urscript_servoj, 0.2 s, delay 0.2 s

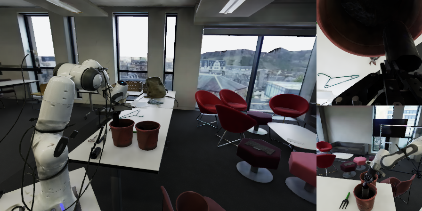R joints 9 18 35 -112 22 151 -57, 498 503 286, 9 52 -85, -99 16 0, 4. Camera 38 -740 735, 56 78 -28, 82 -57 3
servoj([0.1555, 0.3150, 0.6070, -1.9555, 0.3765, 2.6288, -0.9923])
rq_move(242)

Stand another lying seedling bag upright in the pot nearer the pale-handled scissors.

servoj([0.2137, 0.4433, 0.5590, -1.9651, 0.3152, 2.7443, -0.9779])
rq_move(255)
